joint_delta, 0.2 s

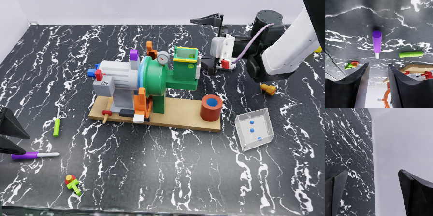R joints 12 136 71 68 -70 -66, 494 -49 106, 14 99 1, 34 -6 94, 90. L joints 31 75 41 -61 12 -68, 167 325 54, 5 -22 -97, 99 15 2, 33. Camera -104 -8 483, 67 5 -74, 6 -100 -2

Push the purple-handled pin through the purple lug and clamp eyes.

L500513496510488504501
